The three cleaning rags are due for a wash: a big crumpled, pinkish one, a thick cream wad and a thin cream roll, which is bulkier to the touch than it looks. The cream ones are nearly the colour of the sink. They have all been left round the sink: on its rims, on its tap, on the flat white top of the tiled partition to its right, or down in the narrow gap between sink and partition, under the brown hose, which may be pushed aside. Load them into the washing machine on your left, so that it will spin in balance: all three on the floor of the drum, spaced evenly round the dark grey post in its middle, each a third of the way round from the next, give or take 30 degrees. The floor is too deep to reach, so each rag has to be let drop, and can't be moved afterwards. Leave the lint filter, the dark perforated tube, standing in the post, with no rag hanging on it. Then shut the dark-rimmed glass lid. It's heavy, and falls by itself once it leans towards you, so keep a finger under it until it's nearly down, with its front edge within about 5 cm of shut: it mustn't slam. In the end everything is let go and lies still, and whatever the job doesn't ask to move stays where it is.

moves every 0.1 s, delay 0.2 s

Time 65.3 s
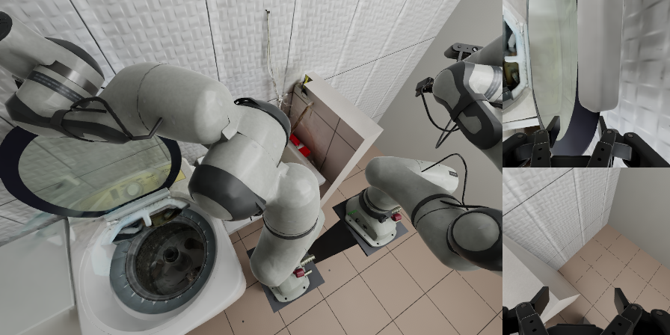C560 R661643411517587546594498467088e613601268 L373629377481591537457459580056e494576299

L519495465499500500480
L520494462500500501480
L524497456502500502483
L526502452504501502492
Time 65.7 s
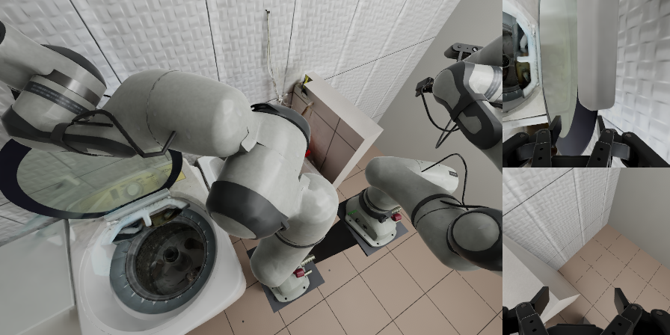C560 R661643411517587546594498467088e613601268 L379627366481591536457459581048e501573292

L528509449505500502500
L527511449505500503500
L527515450505500504500
L527516450506500503500
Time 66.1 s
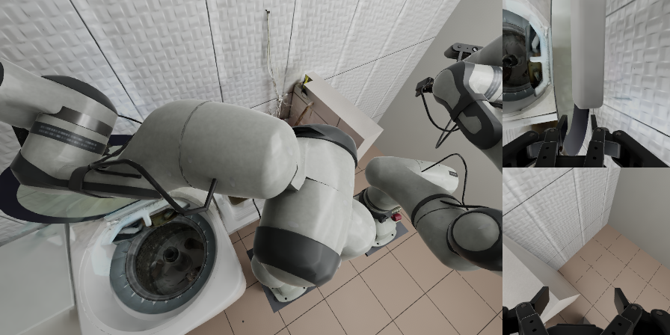C560 R661643411517587546594498467088e613601268 L391627343478588542459453578036e519571277

L527519451506500503500
L526519452506500503500
L526522455506500504500
L525524455506501504500
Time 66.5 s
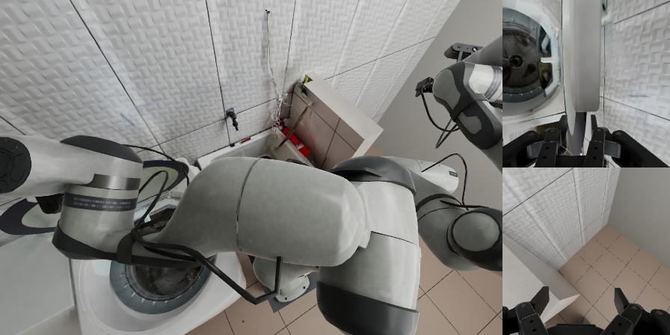C560 R661643411517587546594498467088e613601268 L402634322474584548461445574036e535574265

L523526457506500504500e532519475
L522528458506500503500e530520477
L522530460506500504500
L521531461506500504500
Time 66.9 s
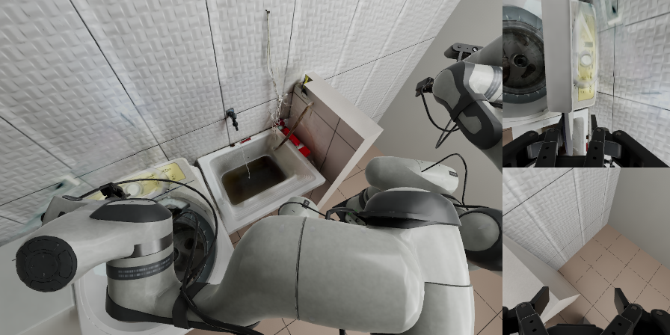C560 R661643411517587546594498467088e613601268 L412645303471579555463438569036e549581256

L520534462506500504500
L520535464506501503500
L518537466506500504500
L517538467506500504500
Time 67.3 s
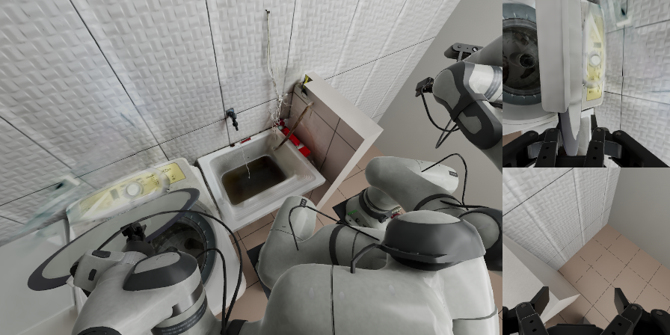C560 R661643411517587546594498467088e613601268 L420658288468573560466432565036e558587252

L516540469506500504500
L516542470506501503500
L514545472506500503500
L512547474506500504500
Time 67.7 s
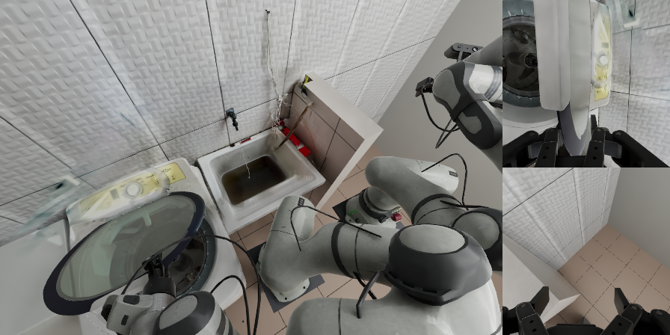C560 R661643411517587546594498467088e613601268 L429678272465566566469425558036e561591248

L510548477506501504500
L509549478506501503500
L508551480506501503500
L507553482506500503500
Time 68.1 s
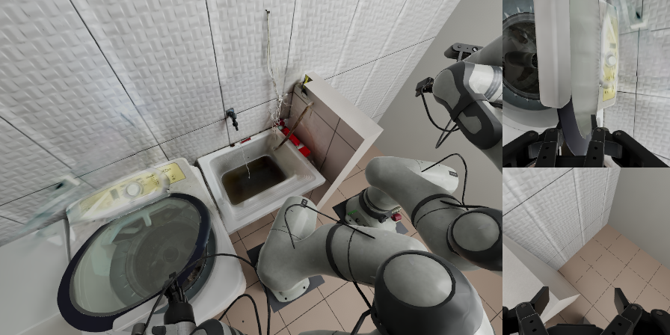C560 R661643411517587546594498467088e613601268 L435699261462559571472419552036e556593239

L505554484506500504500
L504554486506501504500
L503553489506501503500
L502552491506500503500
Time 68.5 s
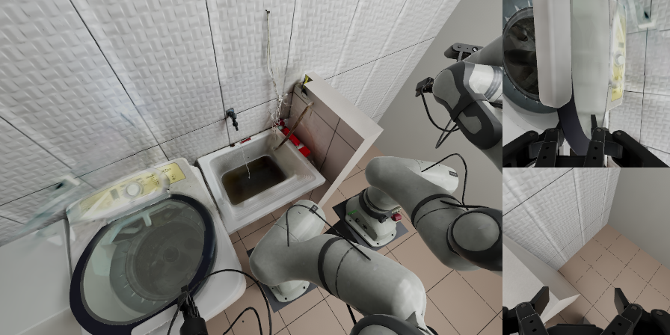C560 R661643411517587546594498467088e613601268 L439721254460552576476414546036e549604225

L500541494505500502500
L499532496504500502500
L499521498
L498517498502501501500
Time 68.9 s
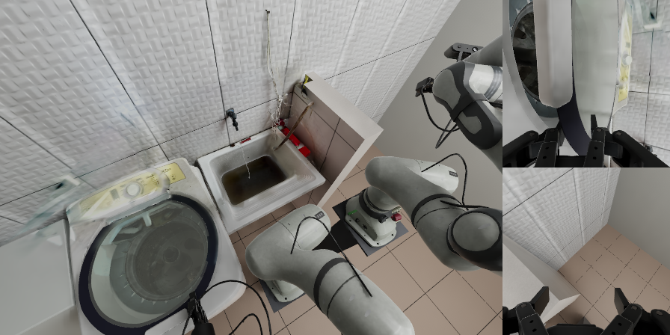C560 R661643411517587546594498467088e613601268 L440740251458545579478411540036e546620213

L498515498502500502500
L498516498502500502500
L499514497500500501500
L500513495498500499500
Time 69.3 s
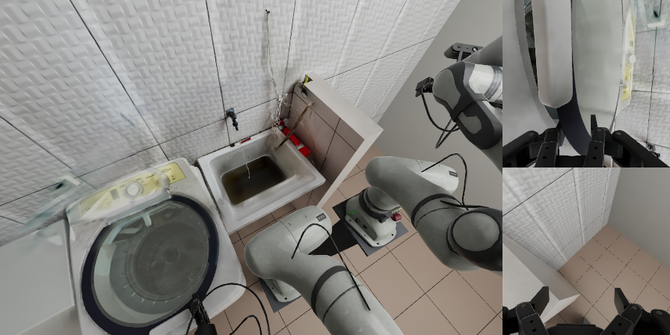C560 R661643411517587546594498467088e613601268 L440748250458542580480409537036e544627210

L502506491494500496500
L505501488490500494500
L507496487488500494500
L500500500500500500500
